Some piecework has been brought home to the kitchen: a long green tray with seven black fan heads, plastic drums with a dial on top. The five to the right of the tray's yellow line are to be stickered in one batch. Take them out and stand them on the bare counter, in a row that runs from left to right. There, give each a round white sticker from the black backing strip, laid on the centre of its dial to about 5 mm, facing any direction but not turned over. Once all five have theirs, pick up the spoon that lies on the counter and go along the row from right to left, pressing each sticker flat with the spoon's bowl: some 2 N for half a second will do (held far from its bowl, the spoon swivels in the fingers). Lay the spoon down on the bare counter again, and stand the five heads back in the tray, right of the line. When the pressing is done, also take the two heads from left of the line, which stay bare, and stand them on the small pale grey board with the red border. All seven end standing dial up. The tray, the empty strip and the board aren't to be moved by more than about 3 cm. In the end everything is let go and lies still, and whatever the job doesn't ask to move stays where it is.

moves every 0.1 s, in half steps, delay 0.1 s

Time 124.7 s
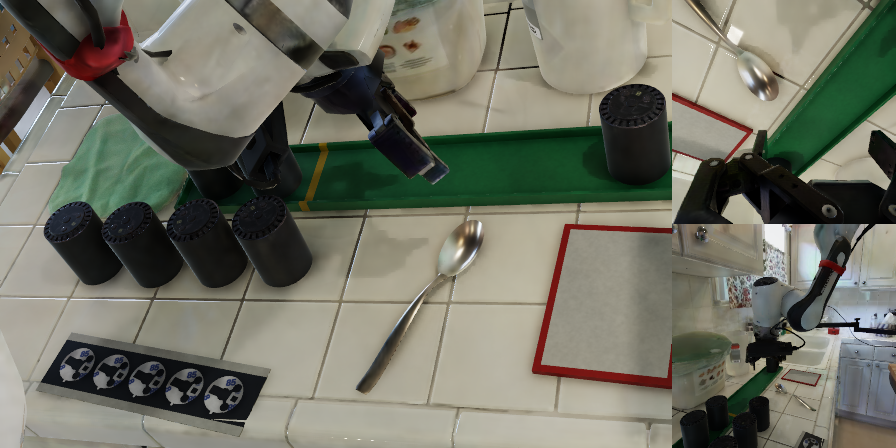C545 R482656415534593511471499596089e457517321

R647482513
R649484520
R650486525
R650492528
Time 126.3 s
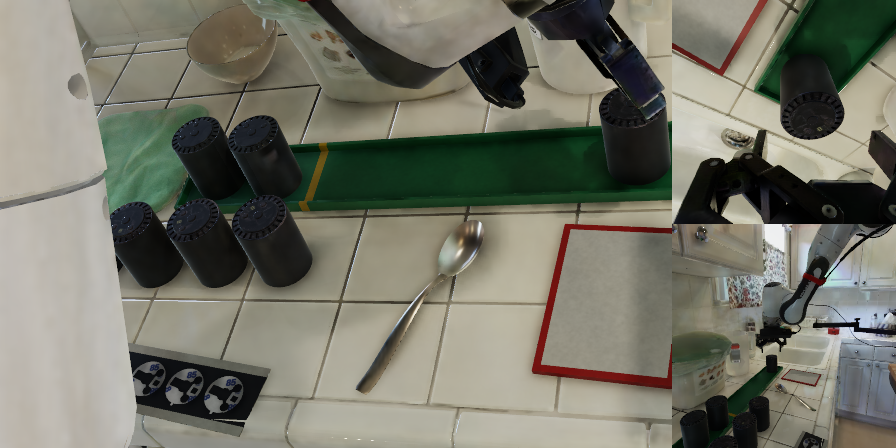C545 R528655419532594511470499596089e476524324

R495494496
R496496495
R496498495
R498502493
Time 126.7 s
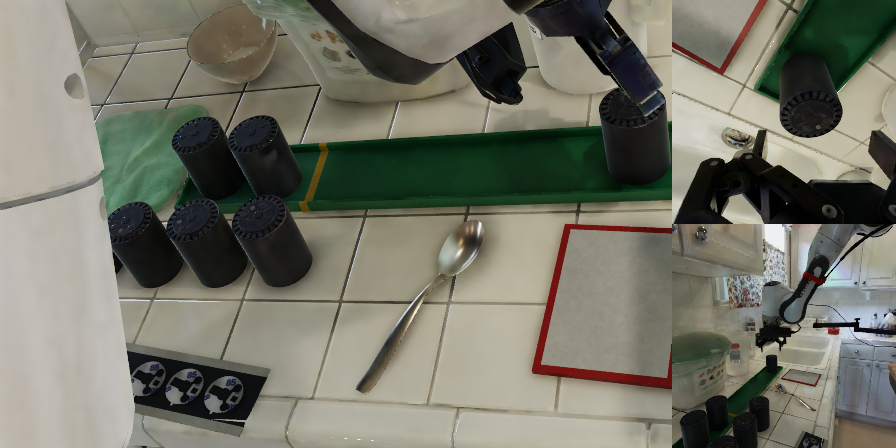C545 R527654420533594511470499596089e476523324

R498502493
R498502496
hold
hold
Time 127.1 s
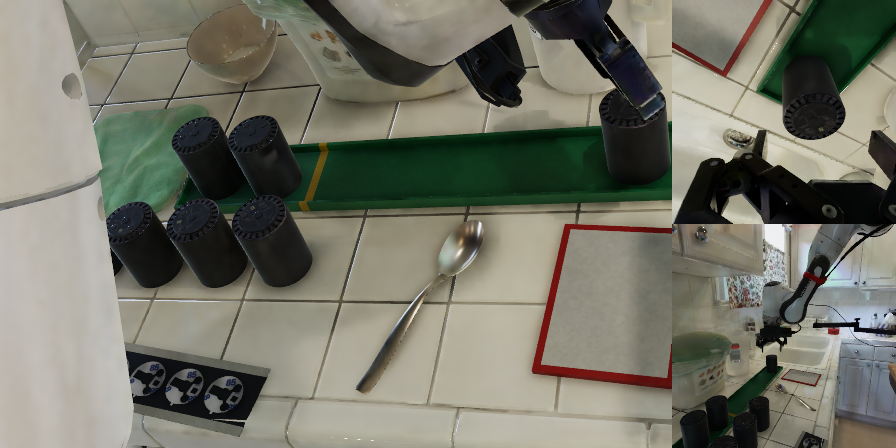C545 R527654419532594510470500596089e476523324

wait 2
R500530503
R500560503
R501586506
R503582510
R507566513
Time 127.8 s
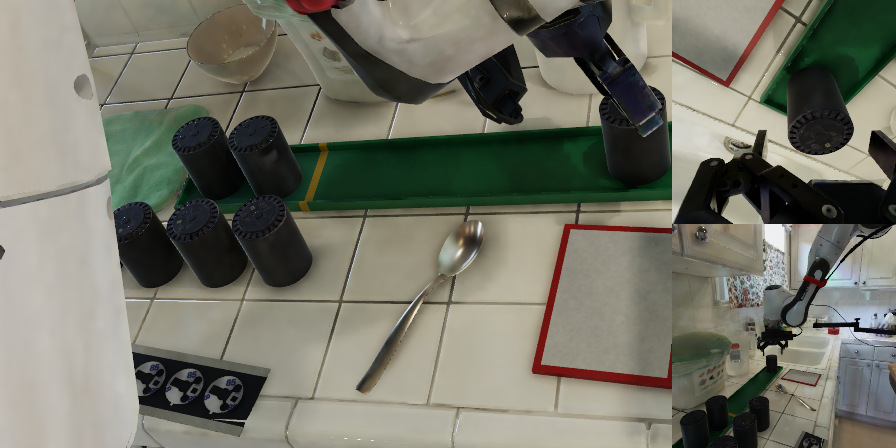C545 R526660417531595509470501595088e476525325

R511542519
R514522524504502495500
R515512527505502494500
R513510525505502494500
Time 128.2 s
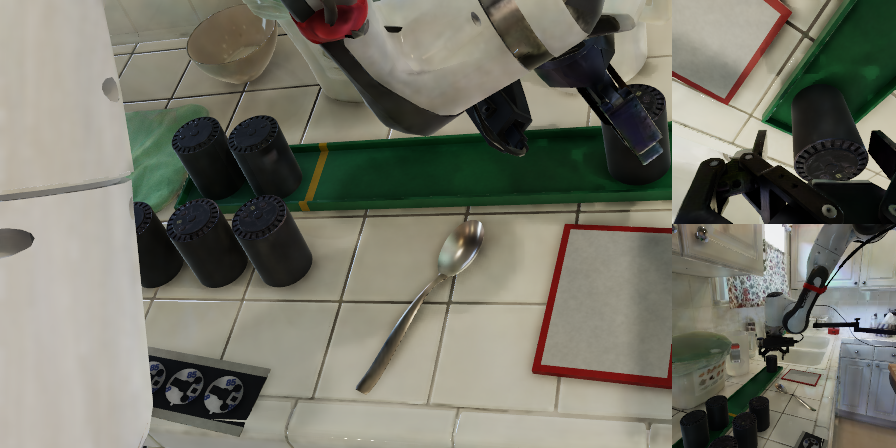C545 R525665416530595509470501595088e477528327

R513510523504502495460
R513512523504502495460
R511510519504502495460
R509508515502500497460
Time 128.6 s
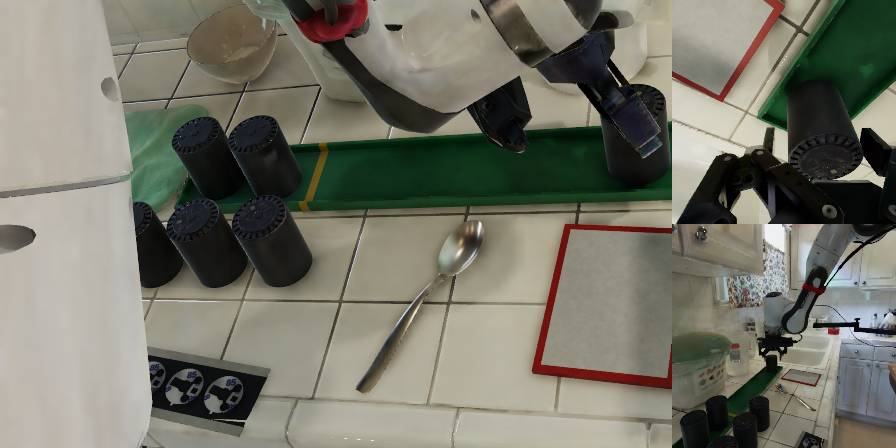C545 R526665418531594510471500596071e477529328

R507504508500500497460
R505500504500500497460
R504462501498500499460
R503422500498500499460
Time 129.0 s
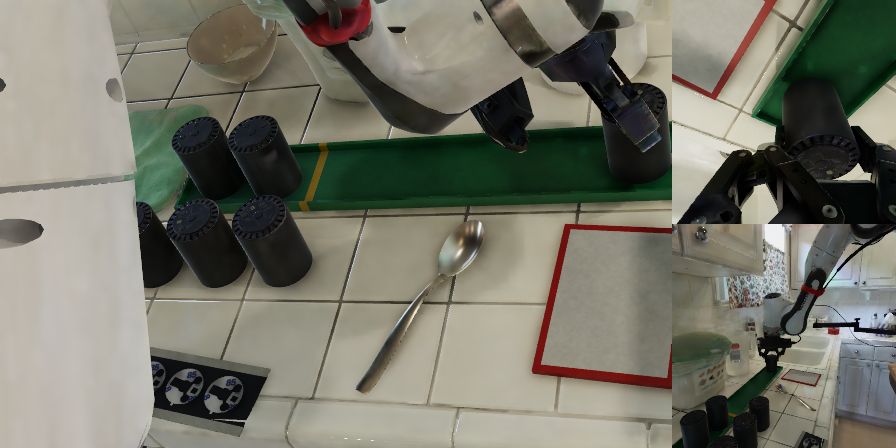C545 R527666419532594510471499596060e476530329

R475416493
R445418480
R413432468
R422454460
